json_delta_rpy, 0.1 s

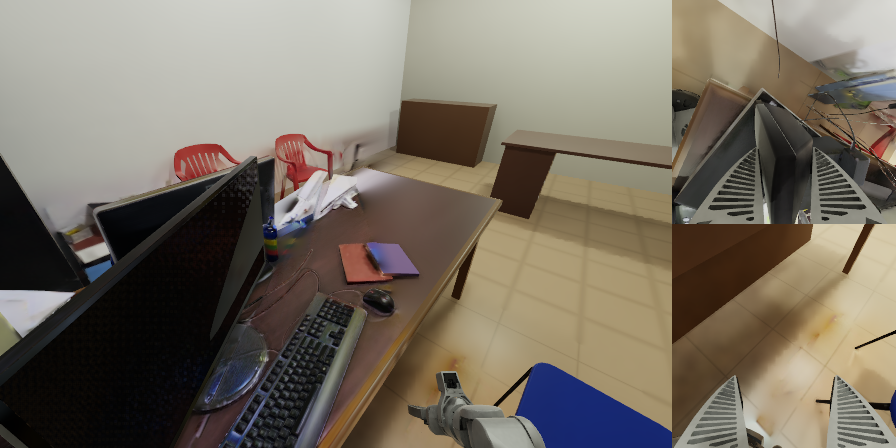R 448 -245 -174, 52 -3 -85, -1 -100 3, 119. L -205 672 250, 21 17 -96, 18 96 21, 65. Base. Camera 46 27 670, 86 0 -50, 0 -100 0

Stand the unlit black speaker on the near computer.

{"left": {"position": {"x": 0.0, "y": 0.1, "z": -1.2}, "grip": 0.49}}
